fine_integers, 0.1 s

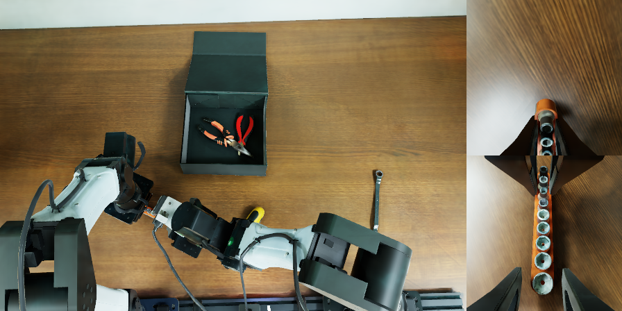R 194 162 30, 32 61 -73, 89 -46 0, 33. L 238 249 17, -1 0 -100, 89 -45 0, 16. Camera 28 29 896, 35 0 -94, -3 -100 -1
19360,16194,2976,-22291,-13581,-8865,3276,23782,24861,1741,26767,16441,-138,1558

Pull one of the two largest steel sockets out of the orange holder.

19371,16176,2972,-22279,-13611,-8874,2791,23785,24867,1742,26791,16414,-127,0
